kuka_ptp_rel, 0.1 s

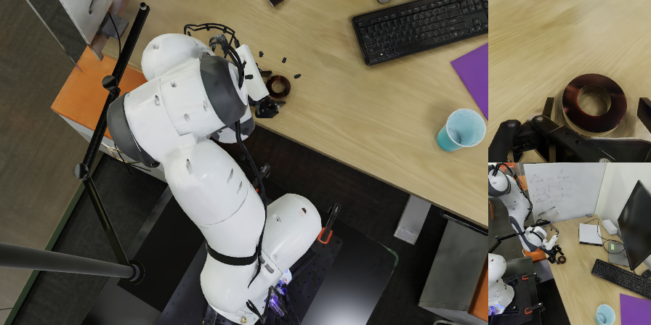R joints 72 35 -30 -140 -83 145 -15, 174 -419 780, -48 -62 -63, -79 61 0, 88. Camera -2 66 2156, 11 -19 -98, -87 -49 0

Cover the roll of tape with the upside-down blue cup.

PTP_REL {A1 0.14, A2 -0.38, A3 -0.02, A4 -0.21, A5 0.19, A6 -0.19, A7 -0.25}
GRIP(88.1)
